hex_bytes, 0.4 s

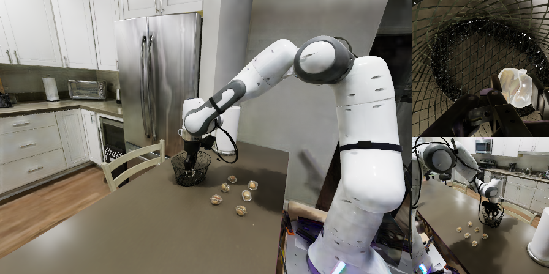R -43 440 723, 1 100 -4, -21 -4 -98, 32. Camera 483, 2 33 94, 100 -7 0

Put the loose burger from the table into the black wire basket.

8047EC87E7FD8027F1A31
